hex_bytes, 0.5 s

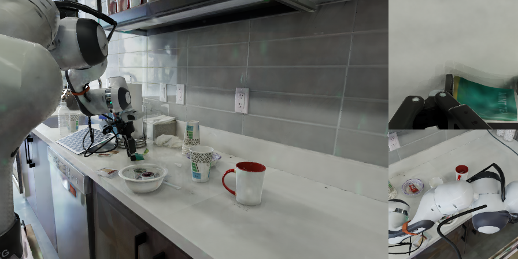R -262 356 1097, 16 98 7, -43 1 90, 67. Camera 366, 1 20 98, 100 -3 0

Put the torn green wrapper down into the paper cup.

7FB7FA8057F480A81250A
